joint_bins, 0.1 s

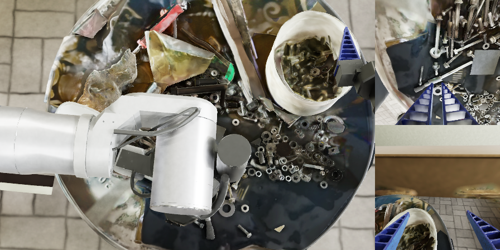R joints -24 -15 -8 -129 -17 71 -87, 536 -221 197, 94 15 -29, 15 -99 0, 103. L joints -87 45 -71 -113 87 85 -74, 295 35 58, 0 0 -100, 97 -26 0, 16. Camera 186 36 879, 26 2 -97, 9 -100 0

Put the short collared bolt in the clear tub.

128 128 128 128 128 128 128 255 128 128 128 129 129 128 131 40
